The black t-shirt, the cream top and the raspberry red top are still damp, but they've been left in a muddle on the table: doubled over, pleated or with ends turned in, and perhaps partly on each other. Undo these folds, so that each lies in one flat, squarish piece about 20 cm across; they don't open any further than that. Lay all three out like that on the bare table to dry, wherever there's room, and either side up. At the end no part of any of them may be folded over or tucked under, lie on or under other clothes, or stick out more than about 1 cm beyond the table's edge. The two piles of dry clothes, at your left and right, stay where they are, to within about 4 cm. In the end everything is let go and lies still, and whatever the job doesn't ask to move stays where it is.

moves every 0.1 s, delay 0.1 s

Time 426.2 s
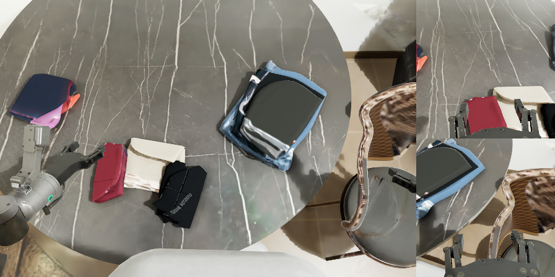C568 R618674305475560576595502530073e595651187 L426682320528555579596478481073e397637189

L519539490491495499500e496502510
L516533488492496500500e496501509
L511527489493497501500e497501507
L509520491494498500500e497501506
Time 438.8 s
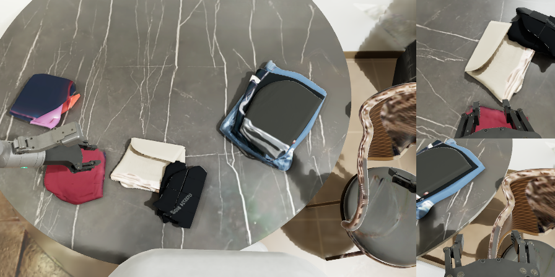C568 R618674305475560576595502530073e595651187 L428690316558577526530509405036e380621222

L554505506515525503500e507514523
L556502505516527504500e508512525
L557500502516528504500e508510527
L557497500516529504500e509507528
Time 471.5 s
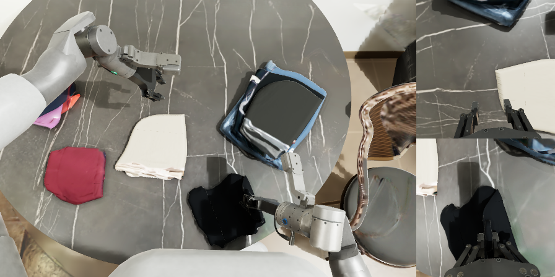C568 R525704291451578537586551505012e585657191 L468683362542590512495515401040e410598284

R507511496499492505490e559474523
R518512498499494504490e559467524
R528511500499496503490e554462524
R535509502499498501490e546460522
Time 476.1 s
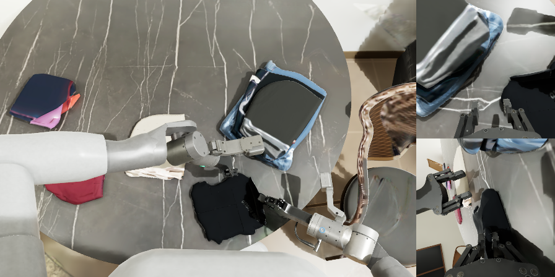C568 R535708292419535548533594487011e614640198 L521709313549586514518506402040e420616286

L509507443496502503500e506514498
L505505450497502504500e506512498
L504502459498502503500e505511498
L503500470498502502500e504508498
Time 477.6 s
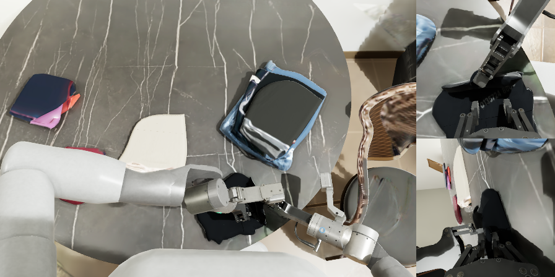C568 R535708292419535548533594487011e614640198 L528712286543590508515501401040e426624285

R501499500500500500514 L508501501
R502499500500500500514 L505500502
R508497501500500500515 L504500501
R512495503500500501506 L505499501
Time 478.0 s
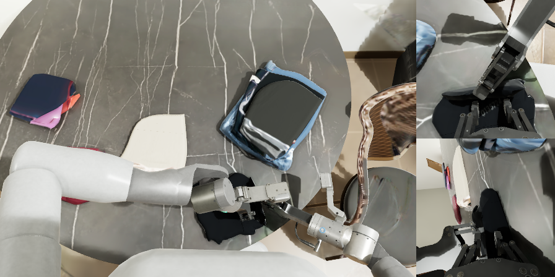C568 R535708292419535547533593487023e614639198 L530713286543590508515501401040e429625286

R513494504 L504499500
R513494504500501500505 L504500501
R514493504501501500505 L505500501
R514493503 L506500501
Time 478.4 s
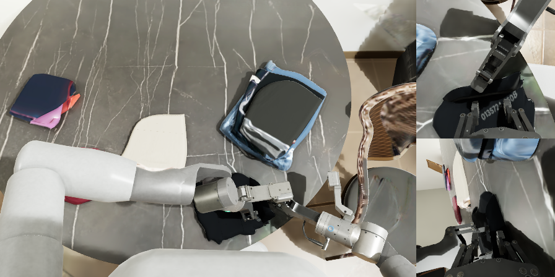C568 R540707293419536547533593486030e616637199 L532713287543590508515501401040e430625286

R515493503 L506500500
R512494503 L504500500
R511494503 L504500501
R512493503 L505500501
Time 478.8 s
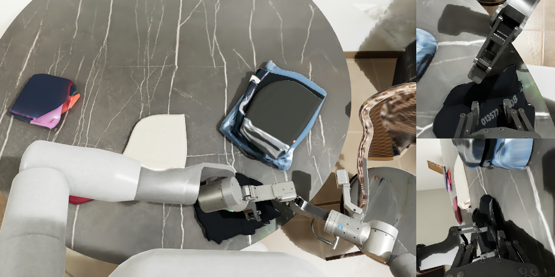C568 R545705293419536547533593487032e618635199 L534713287543590508515501401040e432625287

R514493504 L506499501
R512494503 L506499501
R511494503 L505500501
R508495503 L504500500
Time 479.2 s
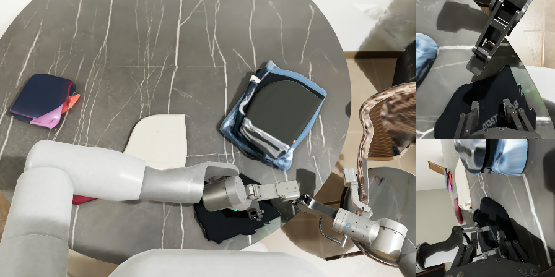C568 R549703294419536547533593487032e619633200 L536712287543590508515501401040e434626287

R508495503500500501508 L504500500
R507494502500500501508 L504500501
R508493504501501500506 L504500501
R507493503 L504500501
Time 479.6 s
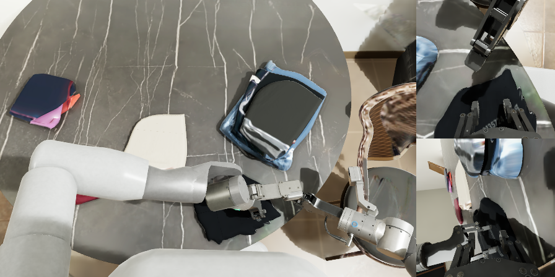C568 R552703294419536547533593486039e620631200 L538713288543590508515501401040e436626287

R505494502 L504500500
R504494503 L503500500
R504494502 L503500500
R505495502 L503499500
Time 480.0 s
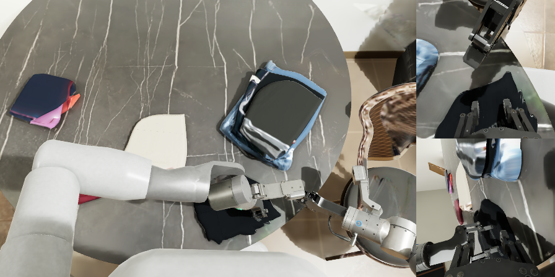C568 R554701295420536548534593486040e621630200 L539713288543590508515502401040e437626287

R504496502 L502499499
R504496502 L502500499
R503496502
R502496502 L502500500
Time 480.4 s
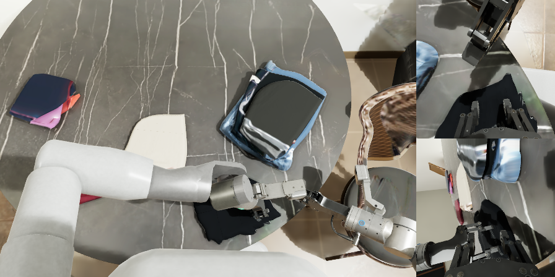C568 R556701295420536548534593486040e622629200 L540713288543590508515501401040e438626287

R502495502 L502500501
R503495502 L503500500
R503495502 L503499500
R503495502 L503499500
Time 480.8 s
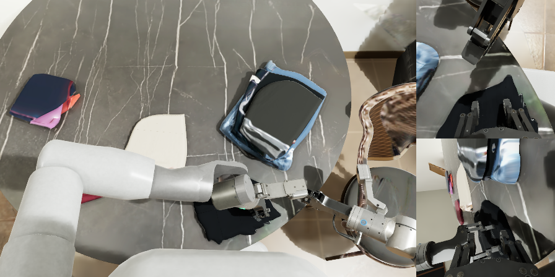C568 R557700295420536548534593486040e622628201 L541713288543590508515501401040e438626287

R503495502 L503500500
R503496502 L503500500
R503496502 L503500499
R503495502 L503500499
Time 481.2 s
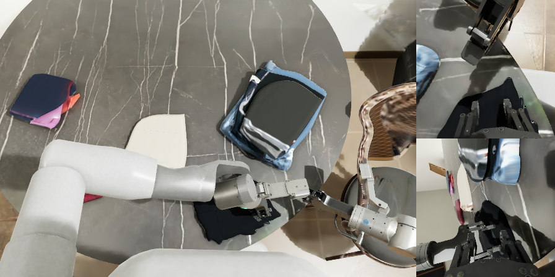C568 R558700296420536548534593486040e623628201 L542713289543590508515502401040e439627287

R503495502 L502500500
R501496501
R500497501
R500497501
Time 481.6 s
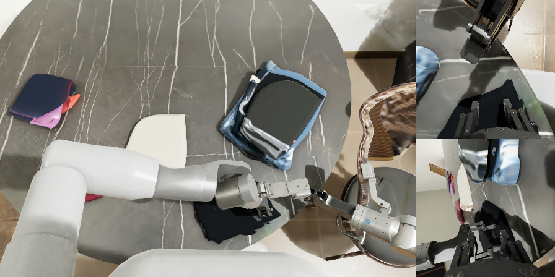C568 R558699296420536548533593486040e623627201 L542713289543590508515501401040e440627287

R500496502
R500496502
R500497501
hold
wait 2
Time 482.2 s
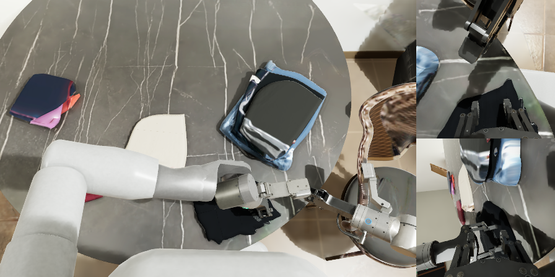C568 R558699296420535548533593487040e623627201 L542713289543590508515501401040e439626288

hold
L496480504
L491460508
L487454523
L484459531
L482462536e482458508
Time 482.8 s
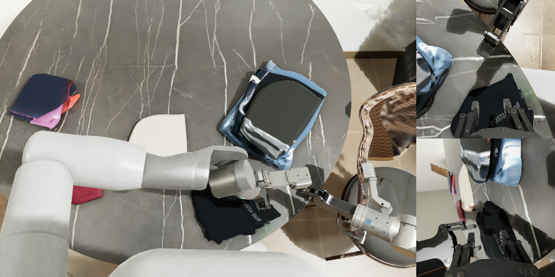C568 R558698296420535548533593487040e623627201 L538699293543590507515500401040e435619289

L482463536e484456506
L480464538
L479465538
L480465538
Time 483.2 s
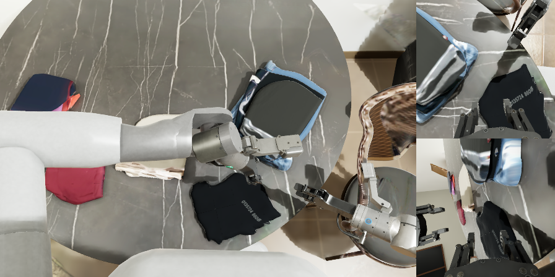C568 R558698296420535548533593487040e623627201 L531684306544590506514500401040e428604291

L481464539e489462497
L488478525e494473498
L494492512
L497502500
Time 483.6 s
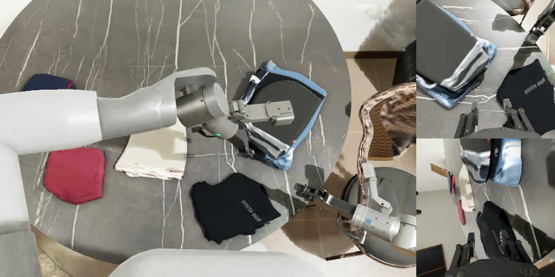C568 R558698296420535548533593487040e623627201 L526673317544590508515501401040e425593290

L498501500
hold
hold
hold
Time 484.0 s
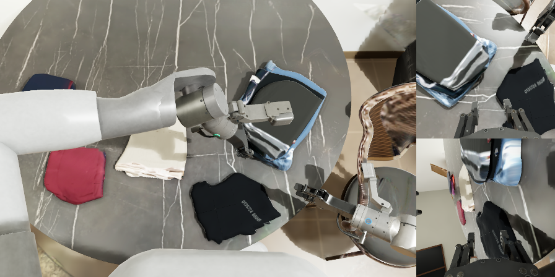C568 R558698296420535548533593487040e623627201 L525674317544590508515501401040e424593290

hold
hold
hold
hold
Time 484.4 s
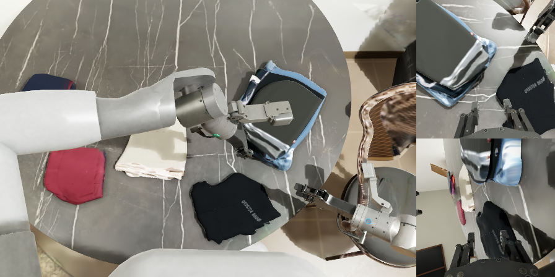C568 R558698296420535548533593487040e623627201 L525674317543590508515501401040e424593290

hold
hold
hold
hold
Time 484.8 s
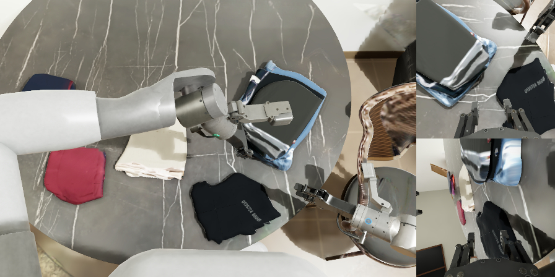C568 R558698296420535548533593487040e623627201 L525674317543590508515501401040e424593290

done
